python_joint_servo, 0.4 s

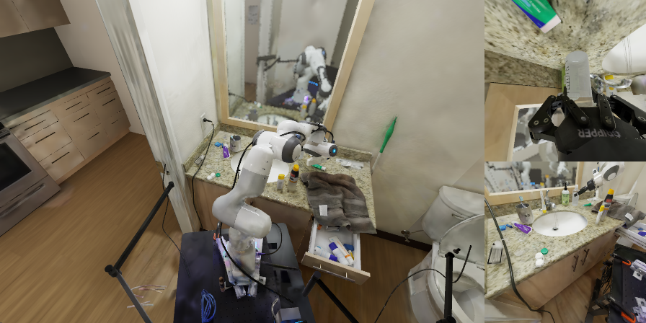R joints -35 40 -17 -91 87 126 -118, 621 -490 104, 81 16 -56, -19 98 1, 57. Camera -487 50 1028, 73 -8 -67, -11 -99 0
arm.servo_j([-0.613, 0.705, -0.289, -1.592, 1.523, 2.207, -2.056])
arm.gripper.move(0.057)

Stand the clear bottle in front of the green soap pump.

arm.servo_j([-0.626, 0.763, -0.278, -1.534, 1.553, 2.208, -2.075])
arm.gripper.move(0.018)
